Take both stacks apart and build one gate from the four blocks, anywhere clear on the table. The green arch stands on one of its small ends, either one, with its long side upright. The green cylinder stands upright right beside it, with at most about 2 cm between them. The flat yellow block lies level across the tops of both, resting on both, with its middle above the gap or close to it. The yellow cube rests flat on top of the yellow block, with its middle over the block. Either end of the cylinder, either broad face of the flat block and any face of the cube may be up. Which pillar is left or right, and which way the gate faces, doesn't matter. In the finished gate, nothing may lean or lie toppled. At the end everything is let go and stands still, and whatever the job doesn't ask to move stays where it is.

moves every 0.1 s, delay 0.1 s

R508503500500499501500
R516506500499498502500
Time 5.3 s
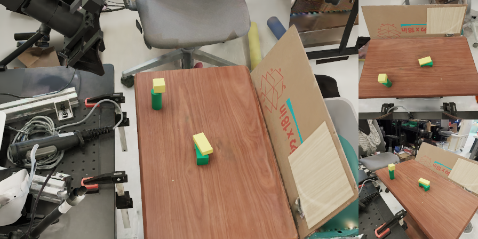C549 R463682447571570508508503400074

R529512501498496503500
R538521503498493505500
R530521503498494505500
R529523501499493505500
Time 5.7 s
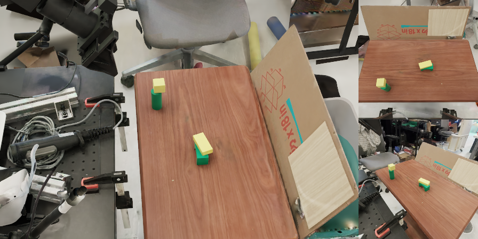C549 R471684447570571508511501401074

R531523500499493505500
R536523500499492505500
R537531500499492505500
R534536500499491506500
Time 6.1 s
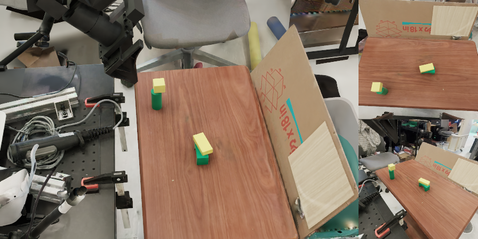C549 R482691448565575511516501401074

R532535500499491506500
R533536499499491506500
R532537498500491505500
R529538498500491505500
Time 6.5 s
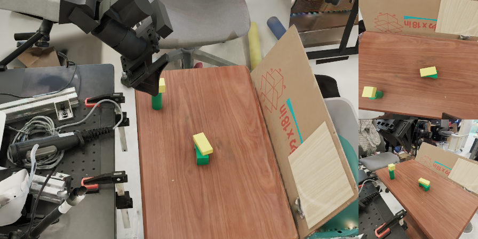C549 R491700447560578514522501402074

R527542497500492505500
R526545498500492506500
R525544498500492505500
R524546498501492505500
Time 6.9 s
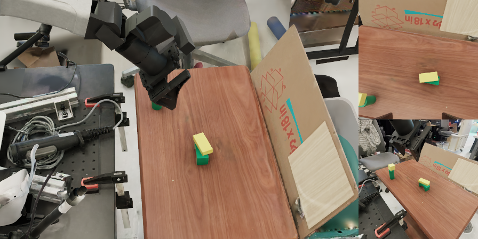C549 R500712447555581518529502404074

R522547497501492505500
R520545496501492504500
R517542497501493503500
R514537498501494502500
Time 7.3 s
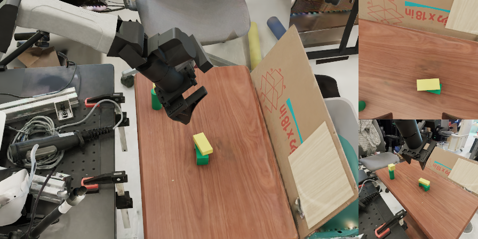C549 R507723446551583521534503406074

R512532499501495501500
R511527499501496501500
R508522498501497501500
R507521498
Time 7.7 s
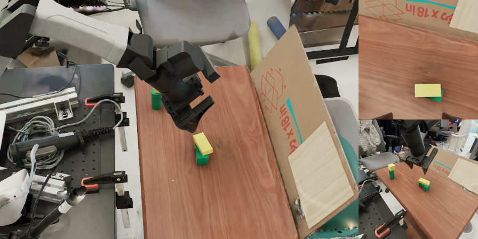C549 R510728446551583523536503407074

R506521498
R506523498501499501500
R505524499
R504525499501499501500
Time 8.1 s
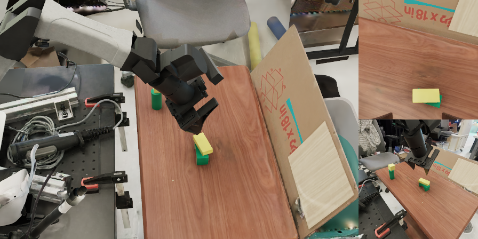C549 R513730446553582523537502407074

R503525499
R501523499
R498522499501499503500
R497521499501499504500
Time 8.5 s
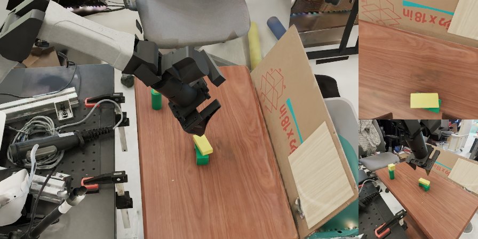C549 R514731446554581523537502407074

R496520499501499504500
R495521499501499504500
R495521499501499504500
R495519498501499504500
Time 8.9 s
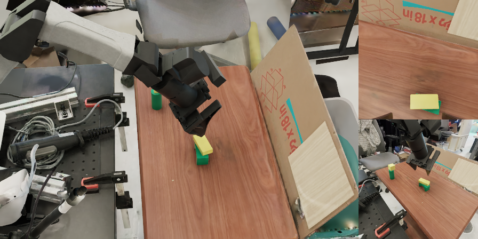C549 R515733446554581523537502407074

R495514498500499503500
R496508499
R497503501
R497502501
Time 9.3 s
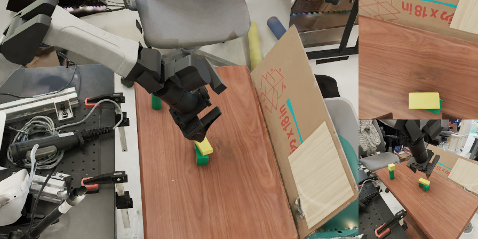C549 R514736445552582524537503407074

R497502501
R497501501
hold
R500498501
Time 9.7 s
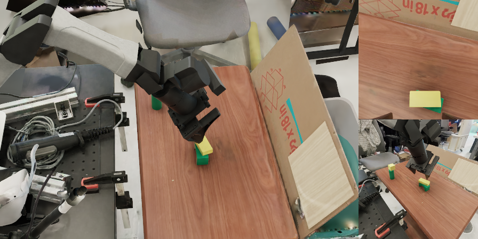C549 R513737445551583524538504407074

R501496501
R501496501
R501496501
R501497500
R501497500
R501497500
R501497500
R501497500
R501497500
R501497500
R505501498499500498500
R509504496498500497500
R514510496498500495500
R517515496498500495500
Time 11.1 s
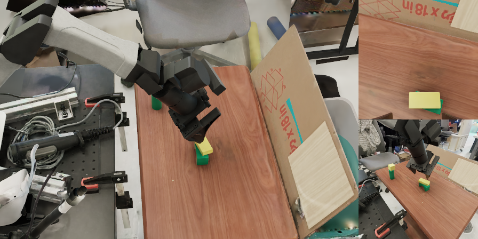C549 R514737445553582524538502407074

R516519496498500496500
R511526497
R508527497
R507524497
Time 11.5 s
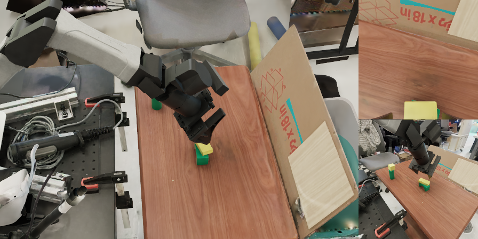C549 R518739445557579524539500408074

R507521497498501500500
R506516497
R505516497
R502518496
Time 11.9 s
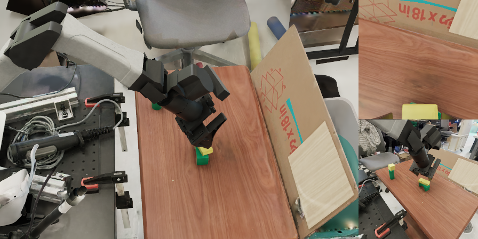C549 R519742445557579524539500408074

R500521496498501503500
R497522497499501504500
R496523497499501505500
R497520497498501504500
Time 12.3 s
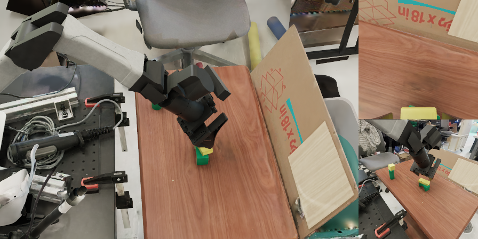C549 R520742445558578524539499408074

R497517497499501503500
R497516497499501503500
R497516497498501503500
R497515497498501503500
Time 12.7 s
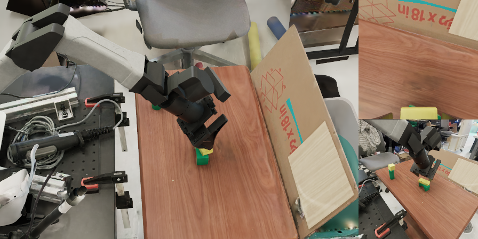C549 R520743445558578524539500408074

R498511497
R500504498
R501498499
R502496499
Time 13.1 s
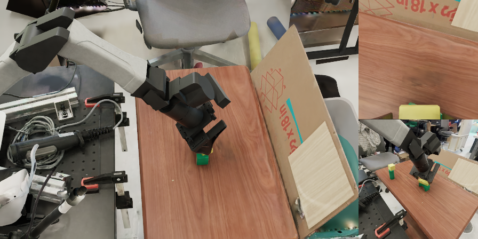C549 R519748444555580523538500408074

R501497499
R501497500
R501497500
R501497500
R501497500
R501497501
R501497501
R501497500
R501497500
R501497500
R501497500
R501497500
R501497500
R501497501
R501497500501500500460
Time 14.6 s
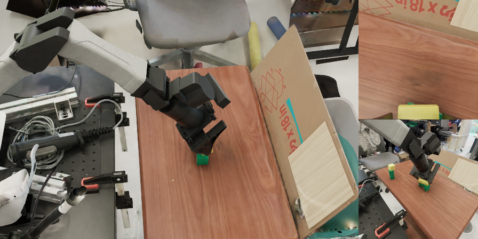C549 R519748444556580522538499407074

R501498500501500500460
R500499500501500500460
R498500501500500501460
R498501501500500501460
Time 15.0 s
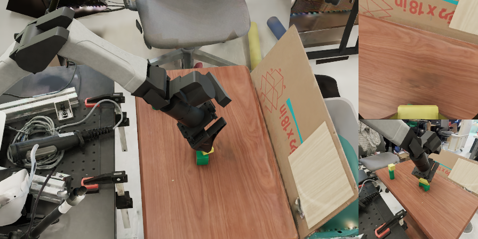C549 R520747444556580522538499407057

R498501501500500501460
R498501500
R498501500
R500493500500500499490
R502485501500500497490
R506471503500501494490
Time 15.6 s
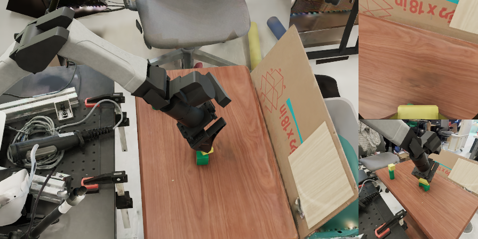C549 R519747444556580522538499407057

R509457506500501491490
R510458519501505492490
R510466533502508493490
R509479543503510496490
R507490549504512498490
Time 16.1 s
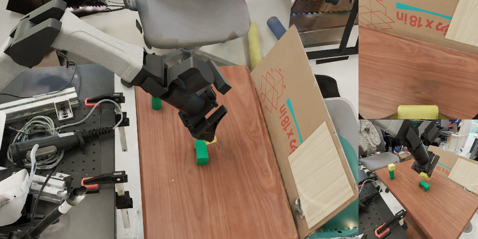C549 R521739449560577520535497406057

R508493546504514497490
R508497540504516498490
R506502538504517498490
R505506538505517498490
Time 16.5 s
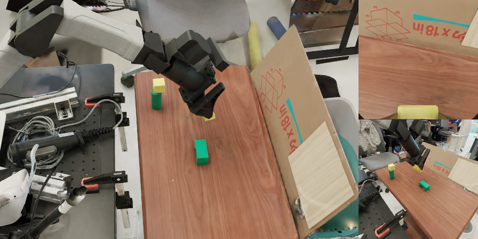C549 R522735467563576516526499403057

R502513536505516499490
R500523536505515500490
R500528534504515500490
R502524525503513500490
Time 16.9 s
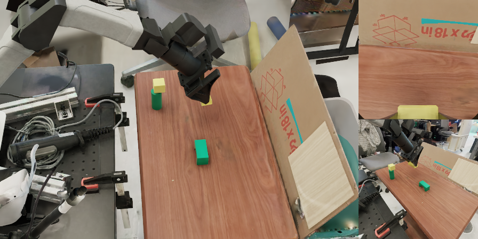C549 R520737477564576512517501401057

R503526514502510500490
R504526504501508501490
R503527500501506501490
R503528498500505501490
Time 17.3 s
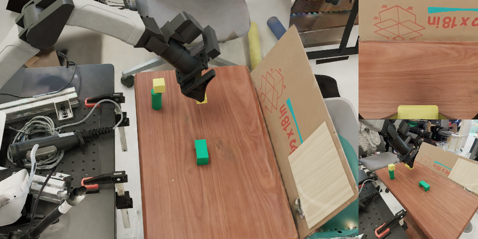C549 R518743484563578508511502401057

R501526498500504501490
R502524499501503501490
R502522499501503501490
R502519500
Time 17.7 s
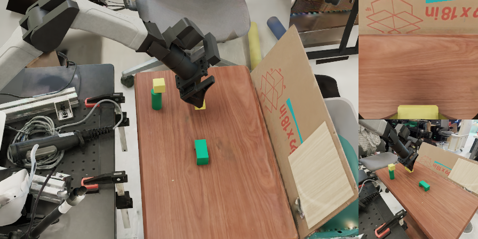C549 R517748483560580506509501400057

R502519500
R503518500501502500490
R502520499
R502520500
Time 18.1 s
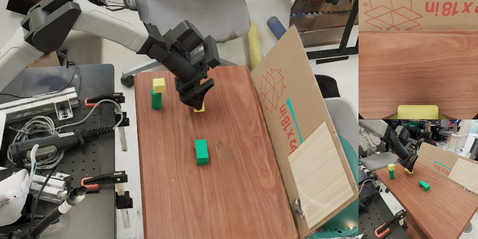C549 R517750483559580506509501400057

R503517500
R503515500
R503513500
R503513500
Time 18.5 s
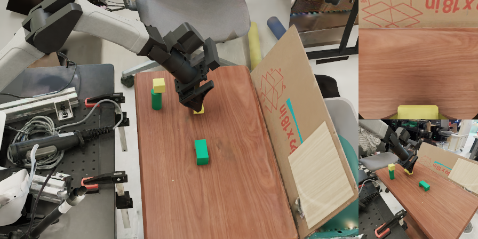C549 R517751483559581506509501400057

R503514500
R502513499
R500511499
R499506498
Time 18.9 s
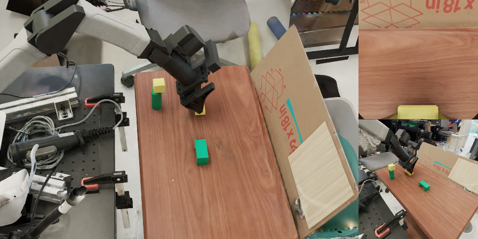C549 R518754483560580506508502400057

R499502498
R499500498
R498501498
R498500498
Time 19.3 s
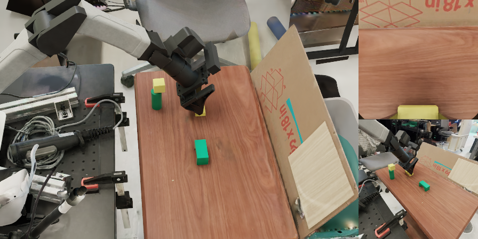C549 R518754483560579506507502400057

R498500498
R498500498
R498500498
R498500498
R498500499
R498500498
R498500499
R498500498
R498500499
R498500499
R498500499
R498500499
R498500499
R498500499499500501518
R498500499499500501518
R500491499500500500517
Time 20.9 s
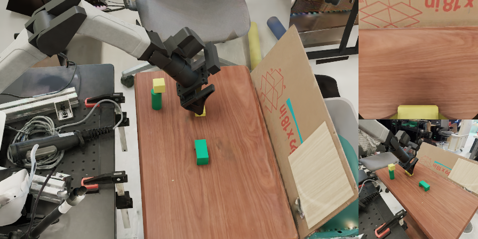C549 R518755483560580506507502400065

R505480502501500497500
R512463506502500493500
R516447509504500489500
R510430512504499489500
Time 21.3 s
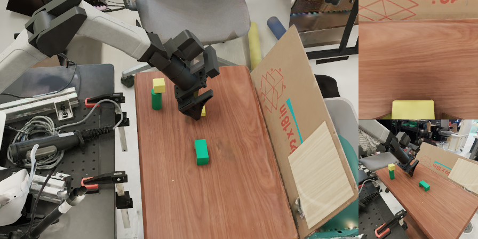C549 R516755481558581504506501400074

R503417514505498489500
R489424514504497493500
R476439513502496498500
R468458512501496503500
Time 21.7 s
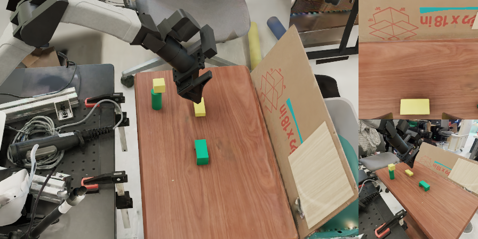C549 R515737481563577506506502400074

R461471513500495506500
R457475514500494508500
R458473513500494507500
R459468512501495506500
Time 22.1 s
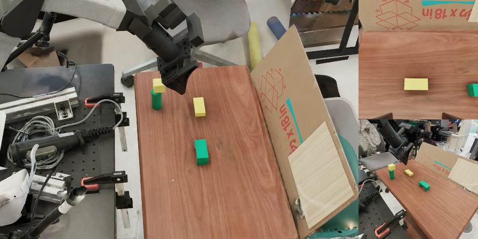C549 R502730481555583505509500400074

R462467511502495504500
R465469511503495504500
R474476512503496502500
R480487513503496503500
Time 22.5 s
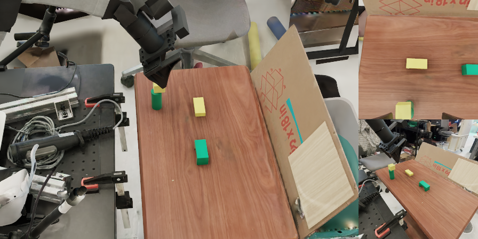C549 R491724480550586504511498401074

R482495515503496503500
R484498515503495503500
R489495515504496501500
R497492516504496499500
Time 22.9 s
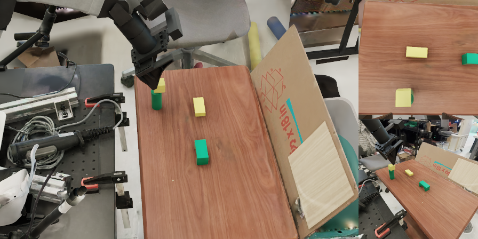C549 R486727479544590503512497401074

R503491517505497497500
R505492518505497497500
R506495519505497497500
R507497519505497497500
R508500519505497497500
R508500519505497497500
R508500519505497497500
R508499519505497497500
R508499519505497497500
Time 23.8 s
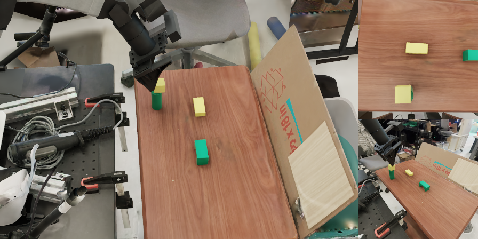C549 R485727480544590503513497401074

R508499518505497497500
R508498513504498497500
R508496508503499497500
R507494504502500497500
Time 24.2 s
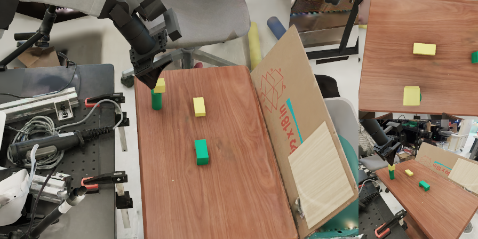C549 R485729483544590506515500401074

R506494502
R504496500
R502497499
hold
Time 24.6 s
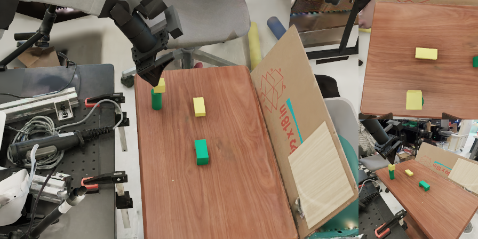C549 R487727484546588508515501401074

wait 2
R503504500
R506508502500500499500
R511515504
R512520505501500498500
R511519504
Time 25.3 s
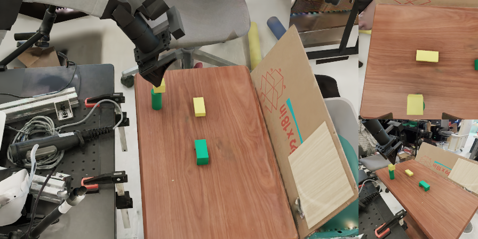C549 R489729485547588508515501401074

R509516503
R506513502
R504513502
R501514501
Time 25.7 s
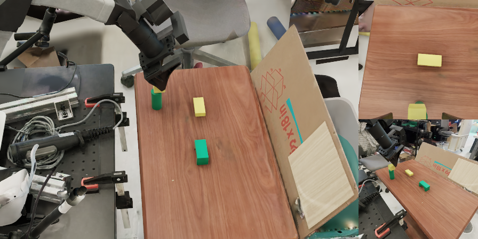C549 R492734487549587509515502401074

R499513500499499502500
R497514499
R496515498499499503500
R496514498499500503500
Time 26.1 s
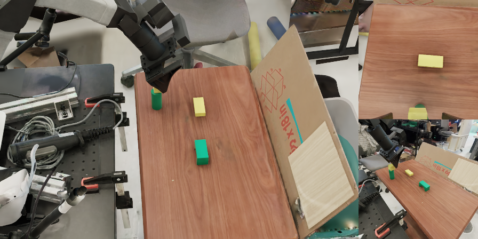C549 R493736487548587509515502401074

R496512498
R496509499
R497507499
R497507499
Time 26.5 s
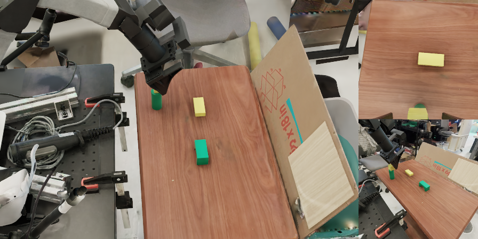C549 R492737487547588509515502401074

R497507499
R497507498
R497506498
R497505499
R497504499
R497504499
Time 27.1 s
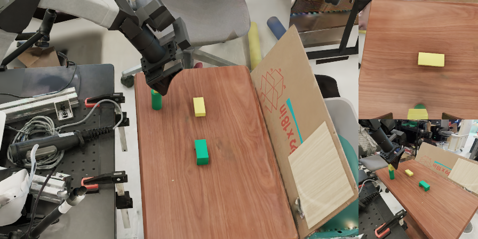C549 R492738487547588509515501401074

R497503498
R497503499
R497503499
R498502499
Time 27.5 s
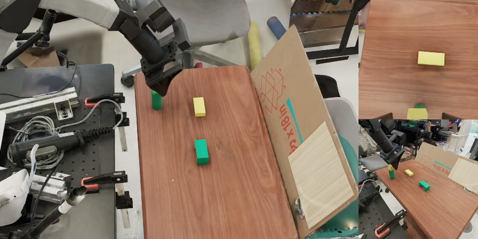C549 R492739487547588508515501401074

hold
hold
hold
R500499500500500500460
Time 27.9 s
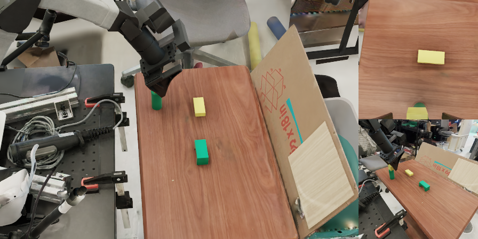C549 R492739487546588508515501401074

R500499501500499500460
R500499500500500500460
R500499500499500500462
R500499500499500500473
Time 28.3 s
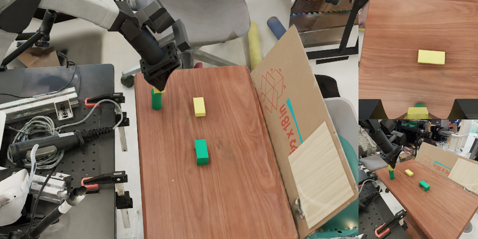C549 R492739487546588509515501401026

R500499500499500500475
R501499499499500500475
R501499499500500500475
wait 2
R502490501501500498490
R504481502502500496490
R506466503503500493490
R508451503505500489490
R519443504505501488490
R529438504506501486490
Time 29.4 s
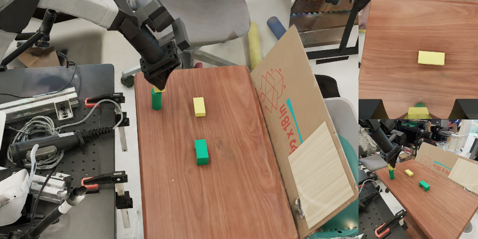C549 R492737487548587509515502401026

R539456504504502490490
R542476500502503494490
R541501494500504500490
R533526489497504506490
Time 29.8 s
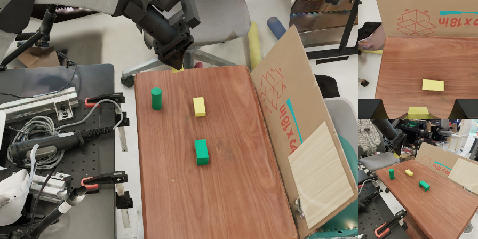C549 R506723491560579514514506401026

R524538486496503510490
R520536486496503509490
R519527487497502507490
R519520487498502504490
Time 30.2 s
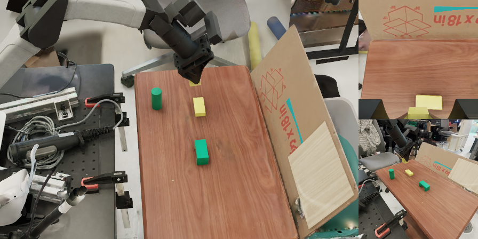C549 R516735488555583509510504401026

R514519488498502504490
R507520488498501505490
R502518490498500505490
R498516492498500505490
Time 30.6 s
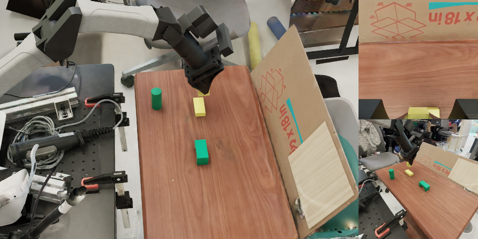C549 R522743486553585506507503400026

R496512494498499505490
R497509495498499504490
R498507496498499503490
R498504496
